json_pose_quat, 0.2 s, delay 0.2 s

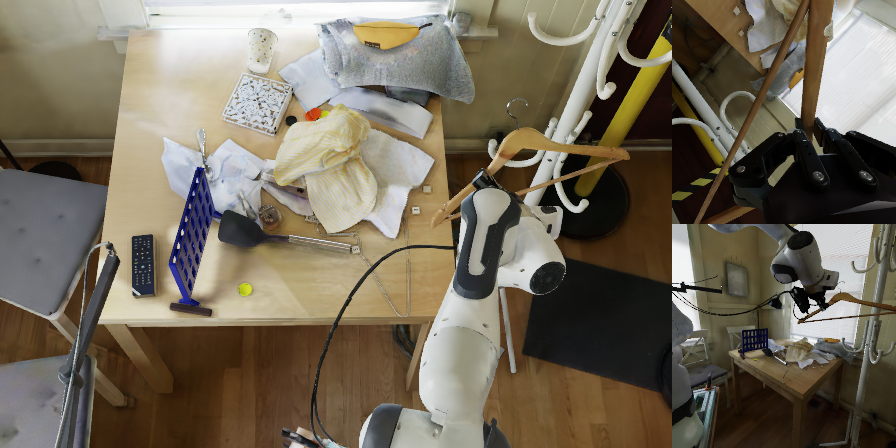R 613 92 435, 73 46 -50, -4 76 65, 19. Camera -254 72 1835, 42 17 -89, 38 -93 0
{"arm": {"position": [0.613, 0.092, 0.435], "rotation": [0.382, 0.124, 0.856, 0.325], "gripper": 0.019}}

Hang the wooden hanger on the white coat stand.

{"arm": {"position": [0.688, 0.070, 0.524], "rotation": [0.455, 0.268, 0.762, 0.374], "gripper": 0.000}}
